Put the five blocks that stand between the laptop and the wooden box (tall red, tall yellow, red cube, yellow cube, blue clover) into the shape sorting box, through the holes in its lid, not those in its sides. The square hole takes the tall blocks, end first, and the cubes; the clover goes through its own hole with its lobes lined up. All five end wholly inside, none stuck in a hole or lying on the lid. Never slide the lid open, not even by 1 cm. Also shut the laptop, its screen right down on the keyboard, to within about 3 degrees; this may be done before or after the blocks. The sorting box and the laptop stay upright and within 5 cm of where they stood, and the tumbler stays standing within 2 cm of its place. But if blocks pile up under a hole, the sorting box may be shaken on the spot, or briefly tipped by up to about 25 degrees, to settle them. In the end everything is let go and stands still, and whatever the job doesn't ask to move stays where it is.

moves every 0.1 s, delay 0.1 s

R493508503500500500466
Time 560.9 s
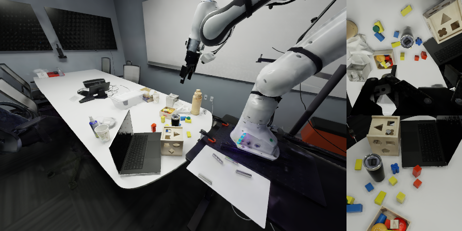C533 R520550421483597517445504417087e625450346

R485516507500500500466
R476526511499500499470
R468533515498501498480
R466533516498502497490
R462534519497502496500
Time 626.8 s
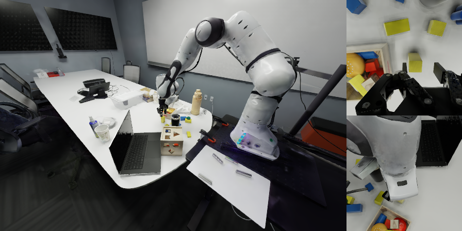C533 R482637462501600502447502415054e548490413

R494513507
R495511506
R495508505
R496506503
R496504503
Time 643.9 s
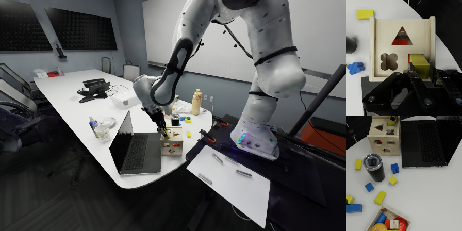C533 R493617379534594500499500400029e550467381

R501508500
R500507499
R500507499
R500507499500500499515
R500507499500500499515
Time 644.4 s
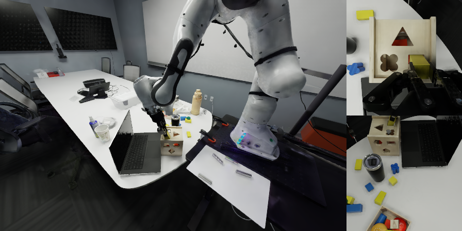C533 R493618379534594500499501400029e550467381

R499506499500500499515
R499505499500500500508
R497504500
R497502500
R497500500
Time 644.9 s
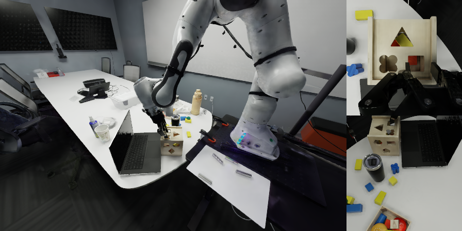C533 R494620378534594500499500400044e549467382

R497499500
R497499500
hold
hold
hold
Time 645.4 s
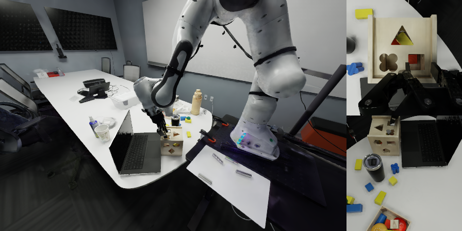C533 R493619378534594500499501400044e549468382

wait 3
R500491507500500499510
R500483513500500499510
R498479526499503500507
R498476536499507501500
R499477536498507501500
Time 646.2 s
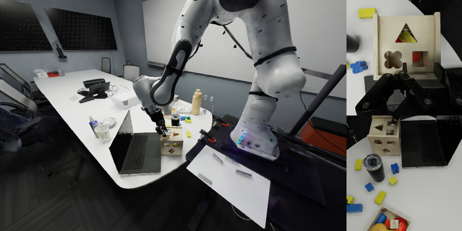C533 R491618382533594501497502400054e549467382

R499481539498509501500
R498486539497510501500
R496489540497512502500
R498491528496508501500
R497494528496509501500
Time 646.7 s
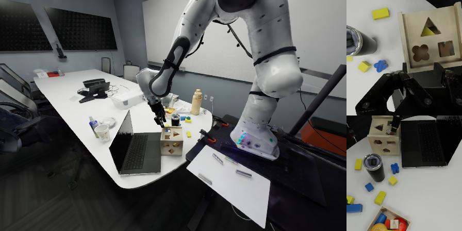C533 R488614401529596498481504402054e552467387

R495498530496509501500
R492501536497511502500
R494502527496509501500
R493503529496509502500
R491504531496510502500
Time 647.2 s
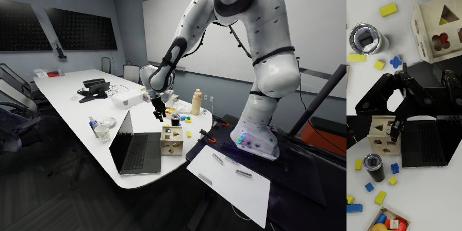C533 R486613413526596495470504405054e553468391

R489504537497512503500
R492503528497509502500
R493508529497510502500
R493512530497511502500
R492516535498514503500
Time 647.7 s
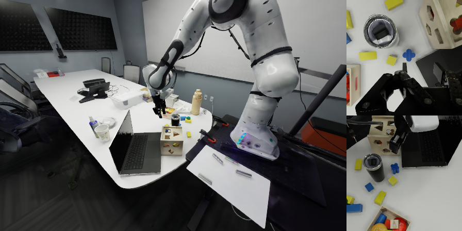C533 R484616427523597493458503410054e551473397

R493513526498511503500
R495521524498512503500
R497528522498513504500
R498534525499514505500
R498527519499511504500
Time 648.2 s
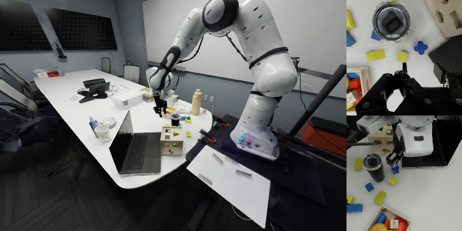C533 R484623438520598490445503417054e549479402

R501531514499511504500
R503534509499513504500
R504536507500513505500
R504529505500511504500
R504525503499508503500
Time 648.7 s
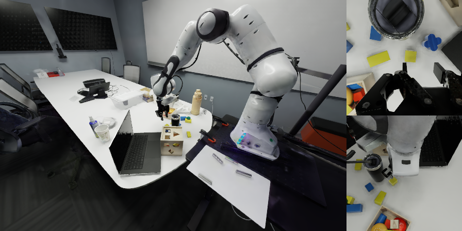C533 R487636443516598490435503424054e546486406

R504521502499506503500
R503518501499505503500
R502516502499504503500
R502513501498503503500
R500509501498503503500
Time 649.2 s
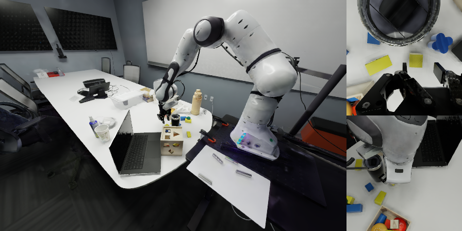C533 R489643443515598490432503427054e545490408

R500507501498503503500
R499507501498502503500
R499507500498502503500
R499508500498502503500
R499508500498502502500
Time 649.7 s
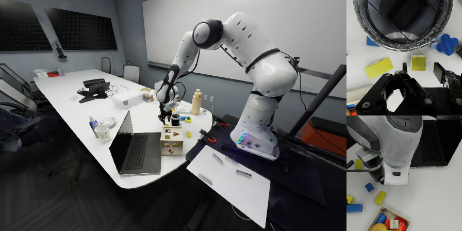C533 R490646443515598489431503427054e545492409

R499505501498502502500
R498503501499501503500
R497501501499501503500
R497500500499501503500
R498499500498501502500
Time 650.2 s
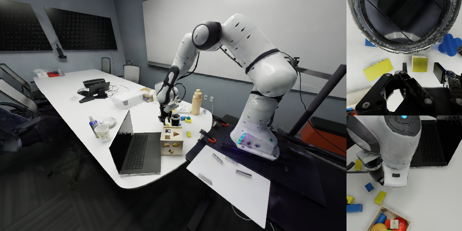C533 R491648444515598490431503428054e544493410

R498499500498501502500
hold
hold
hold
R498500498
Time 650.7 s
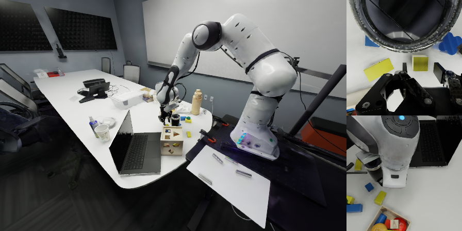C533 R491648444513598488430501429054e545493410

R498500498
hold
hold
hold
hold
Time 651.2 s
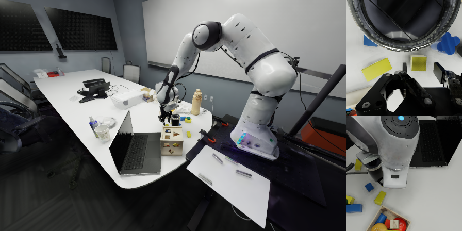C533 R490648444513598488431500428054e545493411

hold
R501504499
R501508498500501500500
R501511498
R501513498
R500512499
R499510499
R499507500
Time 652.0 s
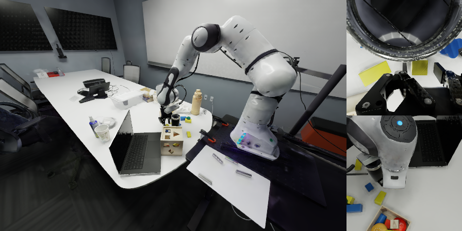C533 R491651443513598487430500428054e544495411

R499505500
R499503500
R499502500
hold
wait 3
R500501500501501500460
